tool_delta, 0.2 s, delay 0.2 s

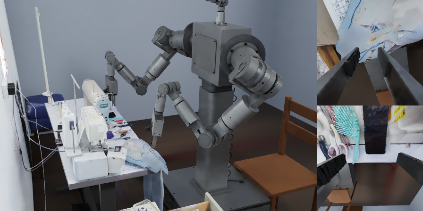R -314 792 2242, -2 100 1, -36 -1 93, 96. L -27 811 1645, -16 99 -1, -5 0 100, 34. Camera 904, 0 34 94, 100 0 0

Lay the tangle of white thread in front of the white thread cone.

L505523502500501502499
